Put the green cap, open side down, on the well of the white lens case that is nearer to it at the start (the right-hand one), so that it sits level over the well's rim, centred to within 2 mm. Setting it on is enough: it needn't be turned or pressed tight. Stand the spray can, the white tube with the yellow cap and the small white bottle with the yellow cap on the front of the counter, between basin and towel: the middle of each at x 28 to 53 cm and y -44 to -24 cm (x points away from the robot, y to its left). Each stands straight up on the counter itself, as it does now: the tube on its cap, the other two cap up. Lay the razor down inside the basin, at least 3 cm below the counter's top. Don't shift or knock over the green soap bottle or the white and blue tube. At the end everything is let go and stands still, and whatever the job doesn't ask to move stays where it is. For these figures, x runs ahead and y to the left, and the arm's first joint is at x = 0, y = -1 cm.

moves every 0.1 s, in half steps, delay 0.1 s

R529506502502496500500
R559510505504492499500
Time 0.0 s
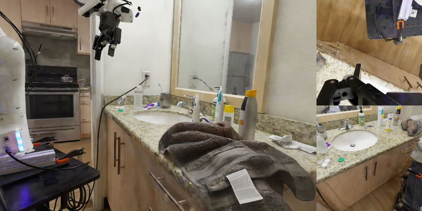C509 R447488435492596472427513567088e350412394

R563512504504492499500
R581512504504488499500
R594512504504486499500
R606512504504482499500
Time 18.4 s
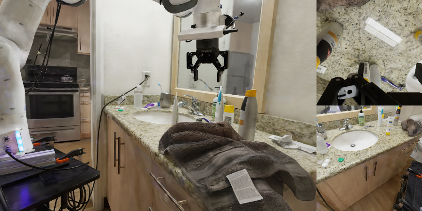C509 R544505422513597520417500556079e418423425

R578494440516530487507
R580494441514530486505
R582496439512528486500
R581498445510526486500
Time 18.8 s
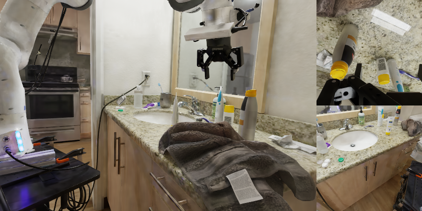C509 R553504413520595524426499567086e422427422

R576500452510524486500
R569500459508520487500
R554500469506514489500
R547504477507512491500
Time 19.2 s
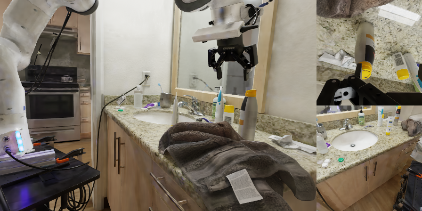C509 R560504406526593525433499574086e427431420

R544504483507510491500
R542506485507510491500
R540508486505508491500
R538508486505508491500
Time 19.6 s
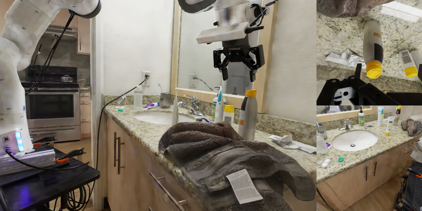C509 R564504404528593525436499577086e430433419

R538508486505508491500
R536506486507508491500
R533504489507506491500
R527502492505506491500
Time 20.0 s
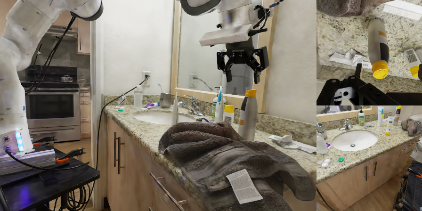C509 R567505402530592524438499578086e431435419

R523500492505504493500
R519500495505504493500
R517498495505504493500
R517500495505504493500
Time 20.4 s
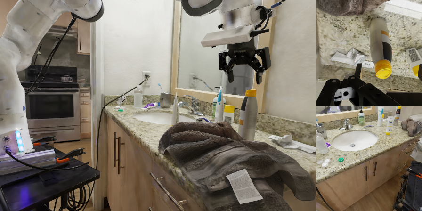C509 R568506402531592524438500579086e432436418

R514500496503502495500
R510500497
R506500499
hold
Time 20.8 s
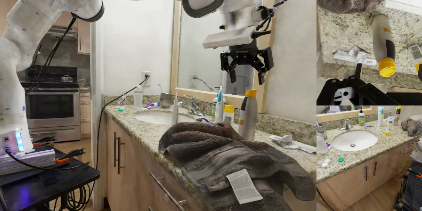C509 R570506401533591526439499579086e433437417

hold
hold
hold
hold
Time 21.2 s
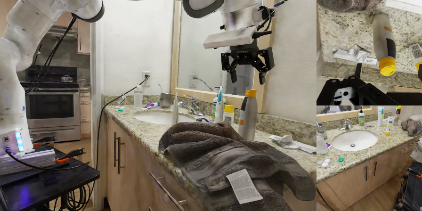C509 R570506402533591526439500579086e433437417

hold
R503524510
R509548521
R518568526
R522576527
R521572521
R519556517
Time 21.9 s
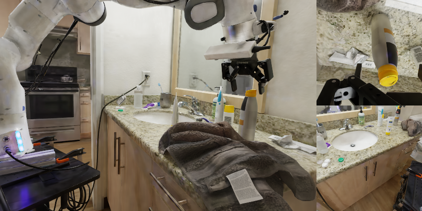C509 R572514405533591526439499579086e435440418

R514532510
R513520508
R511516506
R511516506
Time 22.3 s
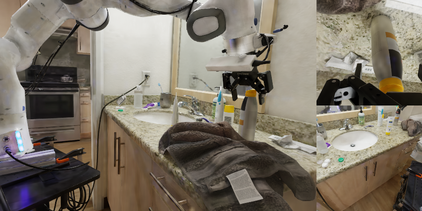C509 R574521407532591526440499580086e438444419

R511518506
R509518507
R509518507
R509518505
